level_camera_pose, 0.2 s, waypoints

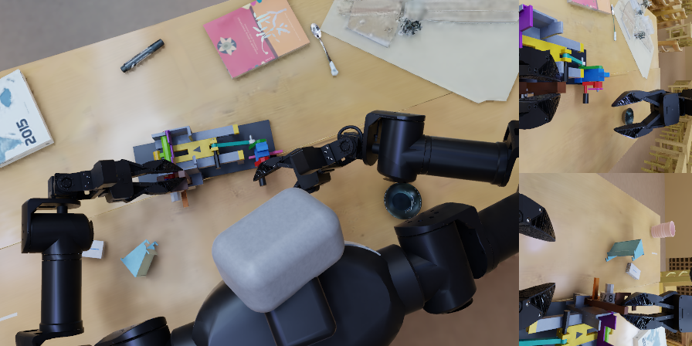R 4 1244 160, -74 61 -28, -35 0 94, 55. L -181 1236 196, 86 47 18, 19 2 -98, 15. Camera 1403, 0 99 16, 100 0 0
R501811290426561472465500594055 L455809299586547518519502402015

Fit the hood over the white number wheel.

L455812299586548518520501402000
